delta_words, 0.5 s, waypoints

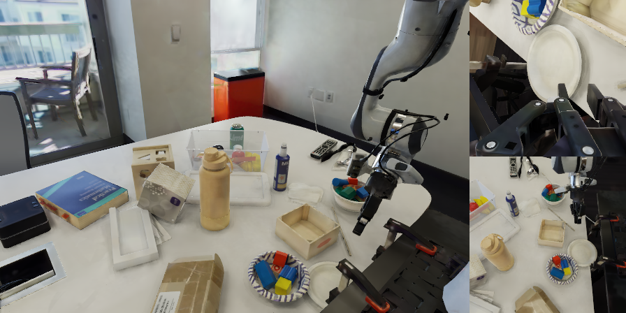R 340 542 618, -52 63 -58, 23 75 61, 26. Camera 639, 1 47 88, 100 -2 0

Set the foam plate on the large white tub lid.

R left 17 down 40 near 6 tipnear 1 cw 1 close 1
